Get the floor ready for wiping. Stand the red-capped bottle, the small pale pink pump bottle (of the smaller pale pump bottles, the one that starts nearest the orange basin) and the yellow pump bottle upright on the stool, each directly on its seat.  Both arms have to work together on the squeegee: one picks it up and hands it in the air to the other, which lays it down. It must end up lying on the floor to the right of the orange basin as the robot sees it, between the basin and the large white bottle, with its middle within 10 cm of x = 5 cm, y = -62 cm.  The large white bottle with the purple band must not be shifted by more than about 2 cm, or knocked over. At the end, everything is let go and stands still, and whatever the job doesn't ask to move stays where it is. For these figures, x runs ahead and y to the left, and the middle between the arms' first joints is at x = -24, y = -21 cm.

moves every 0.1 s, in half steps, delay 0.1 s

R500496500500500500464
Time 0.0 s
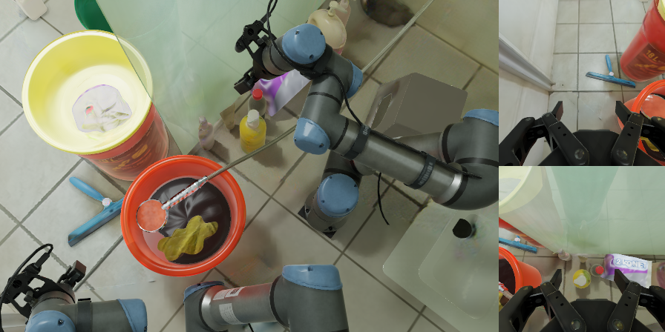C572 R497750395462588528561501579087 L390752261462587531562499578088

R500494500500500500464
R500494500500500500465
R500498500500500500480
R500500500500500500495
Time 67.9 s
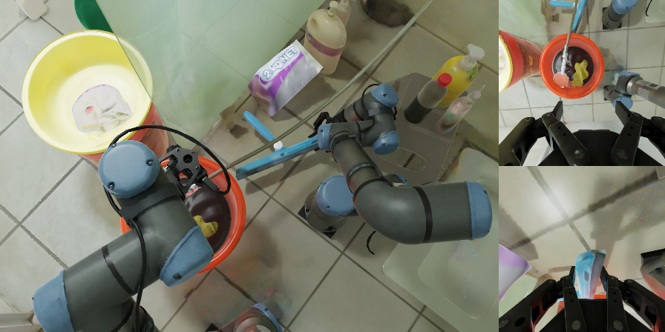C572 R552840381446583485538509408044 L460710291500600500573500432087

R498524509496504499490
R497516506
R499514504499502499490
R500516503497504497490
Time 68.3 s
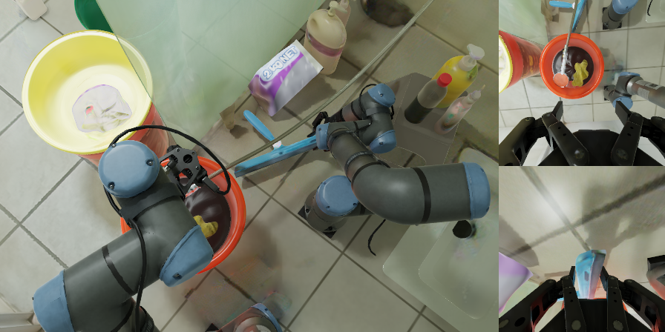C572 R552843383446583485536507407044 L460710291500600500573500432087

R502520504
R502518504496502499490
R502516504496502499490
R502514504
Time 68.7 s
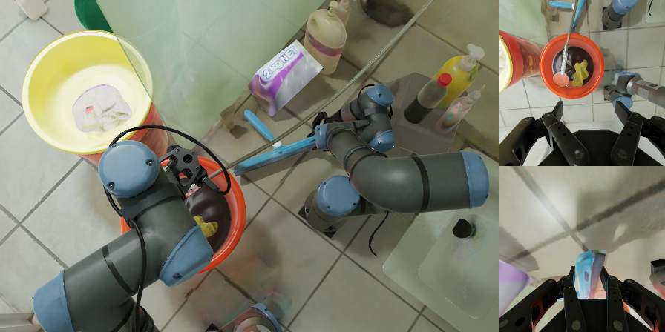C572 R552846384447583484535505406044 L460710291500600500573500432087

R502512504497504497490
R501512501
R500510500
R501510499
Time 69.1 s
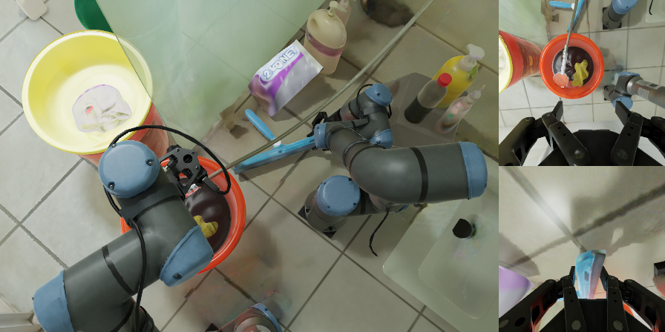C572 R552848385447584484533503406044 L460710291500600500573500432087

R501508499499502499490
R503510500
R501508501497502497490
R500508500
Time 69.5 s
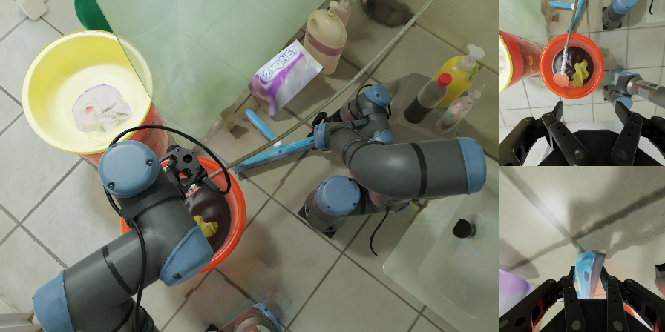C572 R553849385448584484533503406044 L460710291500600500573500432087

R500506500
R500506500
R501508499499502499490
R501508499
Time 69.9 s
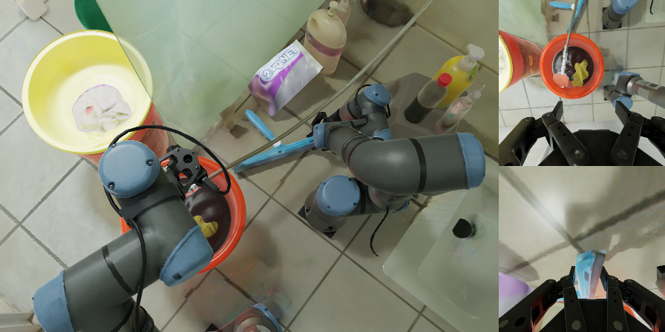C572 R553850385448584484532502405044 L460710291500600500573500432087

R501508499
R501506499497500497490
R503506500
R503506500
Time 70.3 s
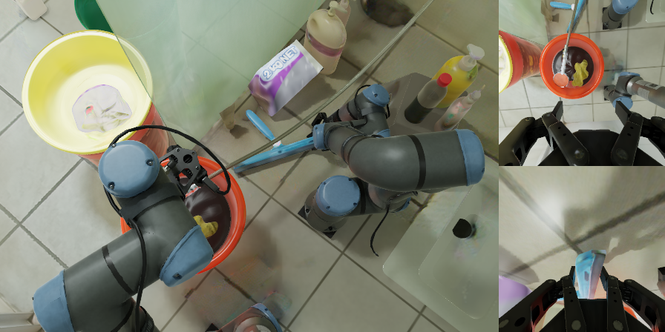C572 R553851385450585483532500405044 L460710291500600500573500432087

R501506501499502499490
R500506500
R500504500
hold
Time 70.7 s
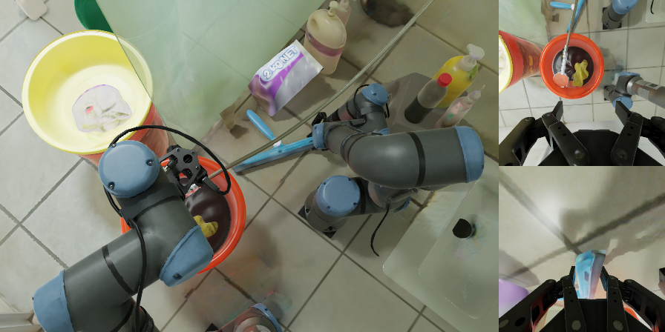C572 R553852386450585484531500405044 L460710291500600500573500432087

hold
hold
R501500499500500500524
R501500499500500500524
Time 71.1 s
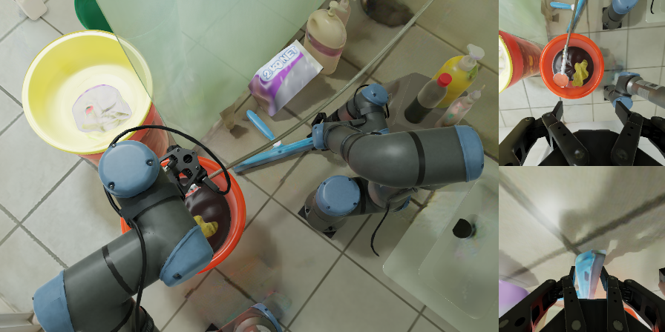C572 R553852386450585483531500405044 L460710291500600500573500432087

R501500499500500500524
R500500500500500500517
R499478486500500500506
R497458473
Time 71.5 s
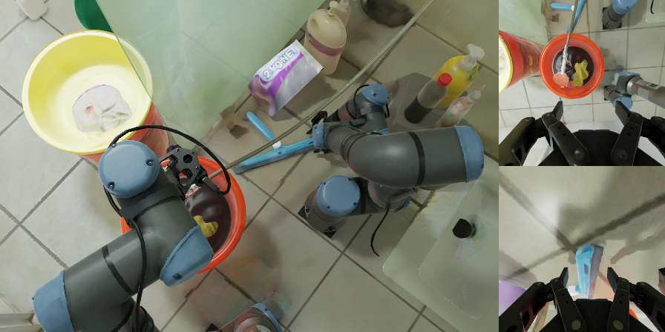C572 R553851385450585483531500405068 L460710291500600500573500432087

R503432459496506496500
R507424454491514492500
R515412451485524486500
R516408450482528484500
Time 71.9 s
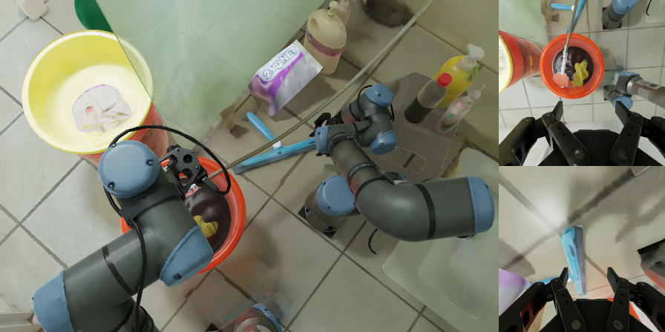C572 R554838377452586483523493403068 L460710291500600500573500432087

R518406451481530482500
R516410453481530482500
R514430464484524485500
R512446473488518489500
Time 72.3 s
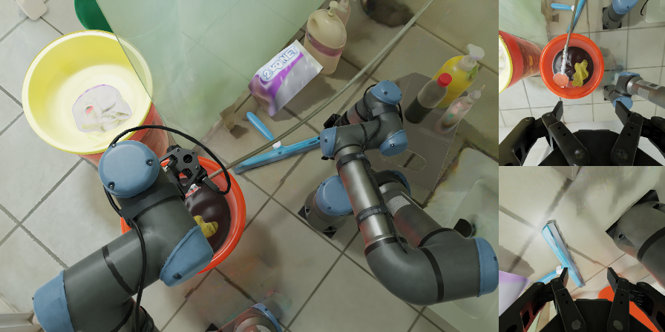C572 R558821368459589480503480402068 L460710291500600500573500432087

R505474486494508495500
R503488494
hold
hold
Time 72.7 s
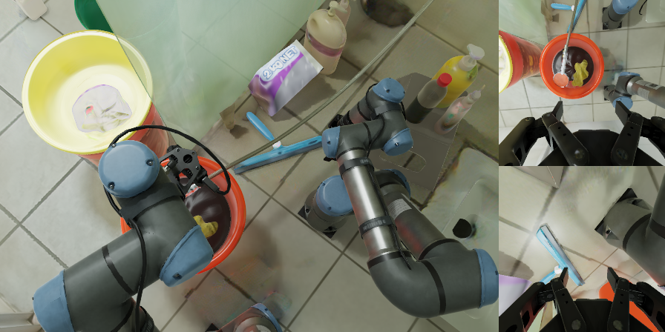C572 R558818366460589479499477403068 L460710291500600500573500432087

hold
hold
hold
hold
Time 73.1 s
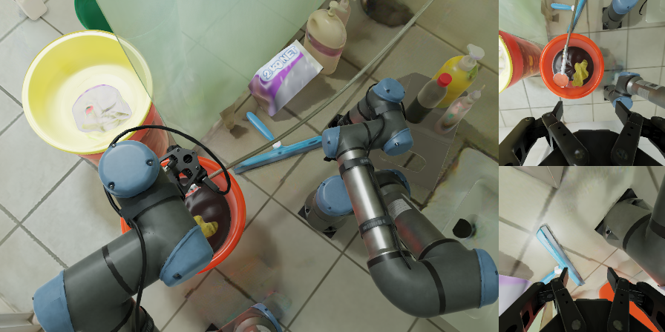C572 R558818366460589479499477403068 L460710291500600500573500432087

hold
hold
hold
hold
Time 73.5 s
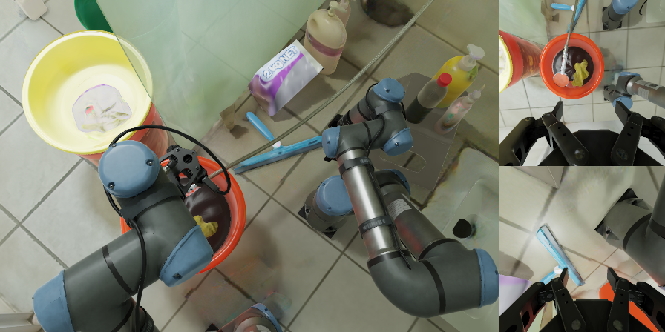C572 R558818366460589479499477403068 L460710291500600500573500432087

hold
hold
hold
hold
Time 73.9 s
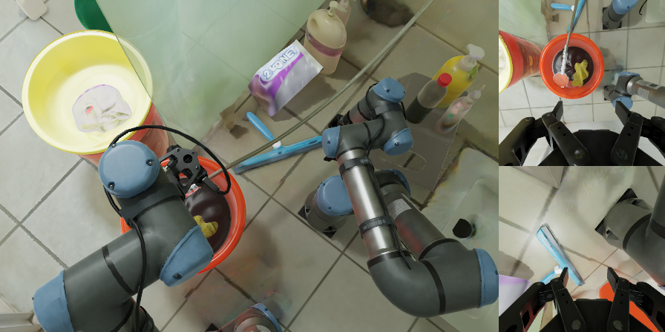C572 R558818366460589479499477403068 L460710291500600500573500432087

done
